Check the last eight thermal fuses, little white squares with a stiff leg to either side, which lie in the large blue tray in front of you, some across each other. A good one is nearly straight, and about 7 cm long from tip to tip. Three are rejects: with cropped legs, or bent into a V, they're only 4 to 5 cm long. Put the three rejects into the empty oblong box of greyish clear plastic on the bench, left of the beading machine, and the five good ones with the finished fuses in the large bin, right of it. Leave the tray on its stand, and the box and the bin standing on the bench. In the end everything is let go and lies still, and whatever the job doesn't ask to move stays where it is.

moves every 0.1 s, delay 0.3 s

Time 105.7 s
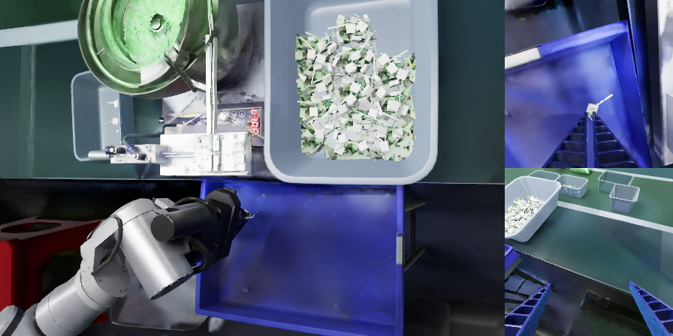C565 R551666235469560574592501538104e548606124 L396715235497600508525493597009e346640188

L453470508502489499492e480473481
L458469507503490500492e483473483
L464470507504492501492e485474487
L472472505503495501492e488477490
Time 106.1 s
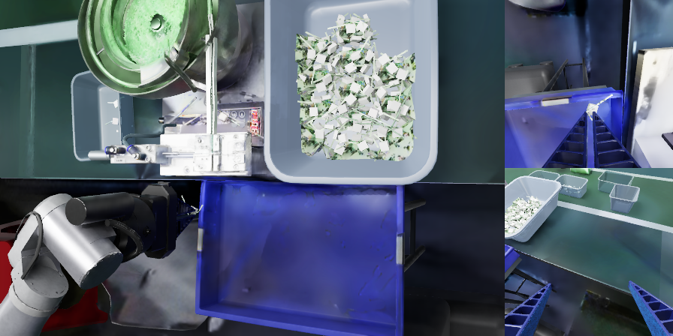C565 R551666235469560574592501538104e548606124 L374705236498600507504493600009e336630179

L479476505502496500492e492481493
L485482504502497500492e494486495
L491490503e497492497
L497496501e499497499
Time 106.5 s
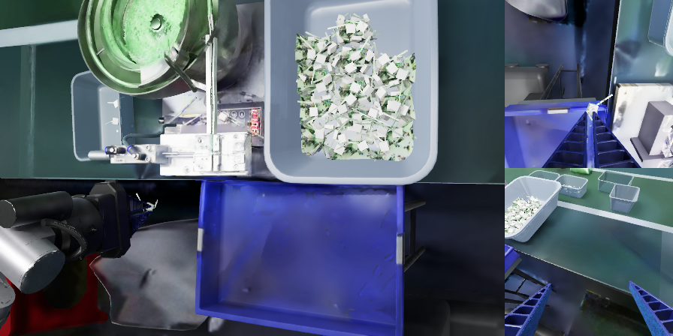C565 R551666235469560574592501538104e548606124 L361693238497599511494489599009e331620173

hold
hold
hold
hold
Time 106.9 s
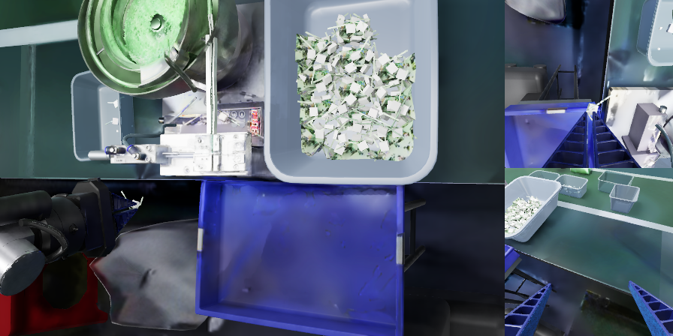C565 R551666235469560574592501538104e548606124 L357689239497599512492488599009e329617172

L497500504501499500492e501501500
L491500515503495500492e502506502
L483500530506489499492e505512504
L475500541509484497492e508518507
L467501547510480496492e511522509
L463503547510478495492e513524513
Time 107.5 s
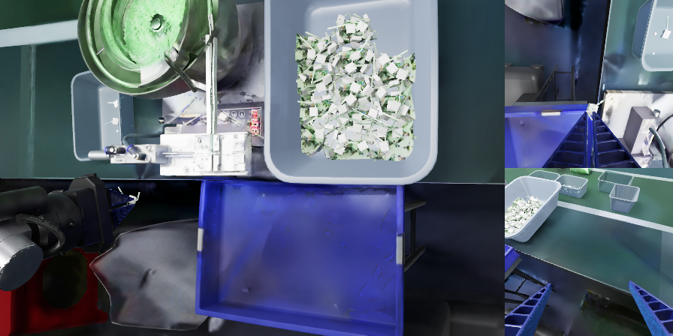C565 R551666235469560574592501538104e548606124 L356689241496599513490486599009e330618172

L462507545509476493492e516525516
L464513538507475492492e518526519
L469519531505476490492e520524520
L477524524503478489492e520522521
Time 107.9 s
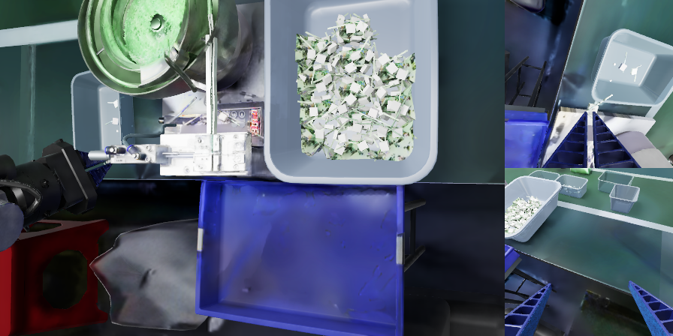C565 R551666235469560574592501538104e548606124 L341690261496596527459473587009e335628177

L485528517501481489492e520519521
L494530512500484490492e519516519
L500528508498487491492e517512517
L504522505498491493492e513508514
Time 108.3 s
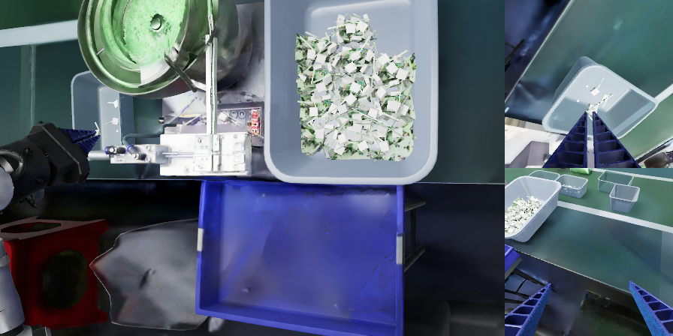C565 R551666235469560574592501538104e548606124 L329699273499595533430476567009e342637185

L503513503499495495492e508505508
L501505501500498498492e503502503
hold
hold
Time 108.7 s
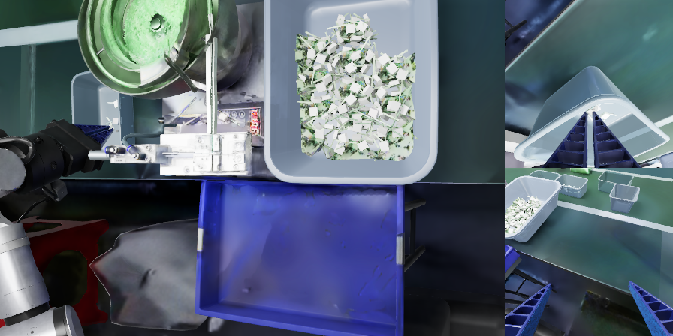C565 R551666235469560574592501538104e548606124 L328708276504595531418485556009e348642191

hold
hold
L501497500500500500518
L501492500500500500518
L500494500500500500513
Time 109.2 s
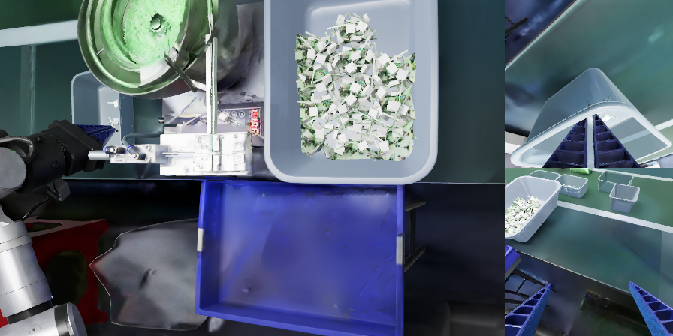C565 R551666235469560574592501538104e548606124 L329710276505595532417486554008e349642191

L499498500
hold
hold
L499491498e498499499
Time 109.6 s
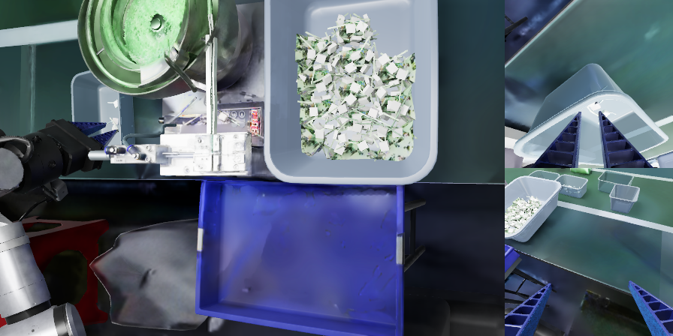C565 R551666235469560574592501538104e548606124 L329708276505595532417486554025e348642191

L498471493500499498500e494497494
L496450486e490494489
L494440479e489493486
L495445477501501502500e490494487
L496463483e494496491
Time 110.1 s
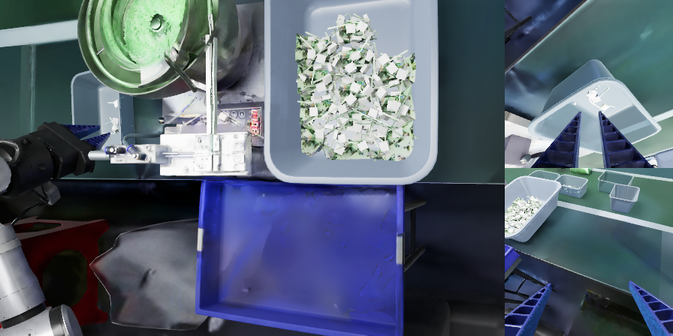C565 R551666235469560574592501538104e548606124 L329700273506595531416488554025e347641190

L498485492e497498496
L499497498
hold
hold
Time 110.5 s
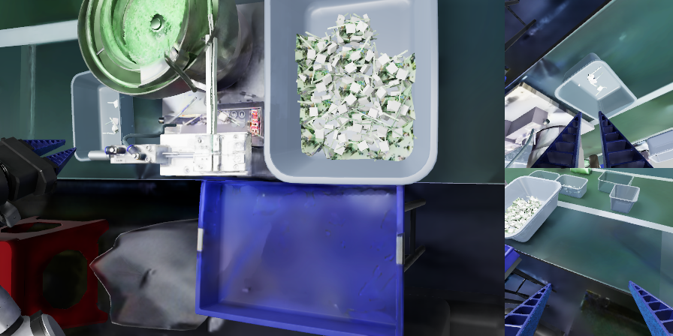C565 R551666235469560574592501538104e548606124 L327682266505595532417486554025e344639185

hold
hold
hold
hold
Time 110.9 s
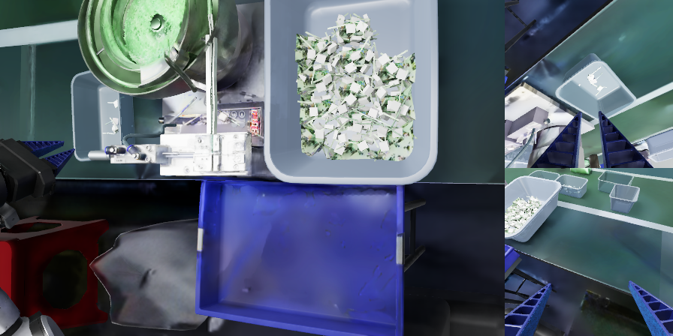C565 R551666235469560574592501538104e548606124 L327681265505595532417486554025e344639185

hold
hold
hold
hold
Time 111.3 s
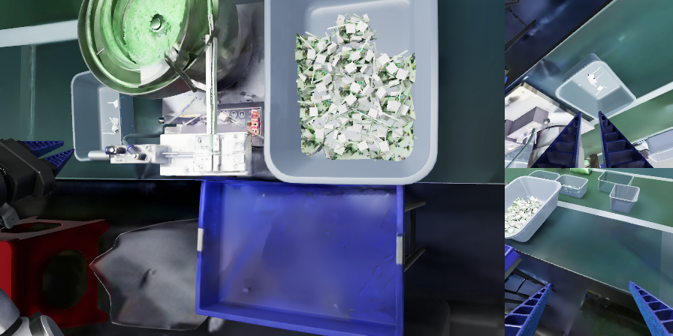C565 R551666235469560574592501538104e548606124 L327681265505595532417486554025e344639185

hold
hold
hold
hold
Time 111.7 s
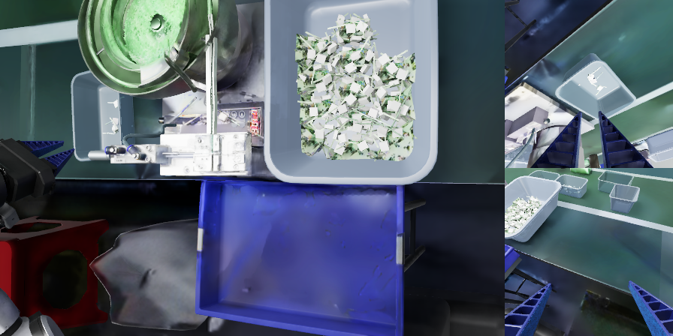C565 R551666235469560574592501538104e548606124 L327681266505595532417486554025e344639185

done
